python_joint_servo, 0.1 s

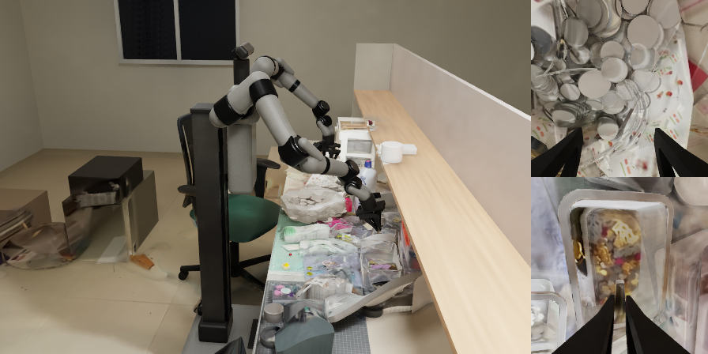R joints -38 29 -63 -86 -2 53 -21, 551 -130 71, 40 -1 -91, 88 -28 39, 9. L joints -53 80 -75 -93 -31 -26 -45, 370 395 149, 1 1 -100, -77 64 0, 57. Torso joints 685. Base. Camera 300 -1766 856, -10 93 -34, 99 10 0
right.servo_j([-0.657, 0.514, -1.102, -1.508, -0.041, 0.925, -0.367])
right.gripper.move(0.009)
left.servo_j([-0.920, 1.390, -1.306, -1.627, -0.548, -0.458, -0.780])
left.gripper.move(0.057)
torso.move(0.685)
base.move(0.000, 0.000, 0.000)

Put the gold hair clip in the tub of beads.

right.servo_j([-0.668, 0.433, -1.094, -1.360, -0.092, 0.867, -0.452])
right.gripper.move(0.000)
left.gripper.move(0.058)
